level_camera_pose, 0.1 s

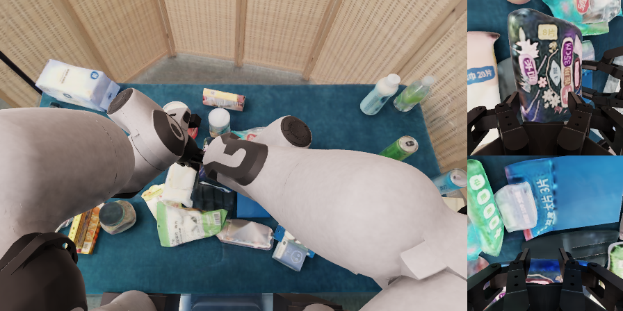R 31 770 264, -29 95 8, -19 2 -98, 36. L -64 747 269, 47 88 -10, 86 -48 -16, 62. Camera 851, 2 93 38, 100 -2 0
R508692316471595508481502402036 L484687317547588490586452484062

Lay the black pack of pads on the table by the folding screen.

R506680312467594506481500402036 L487677315548587487586450485062
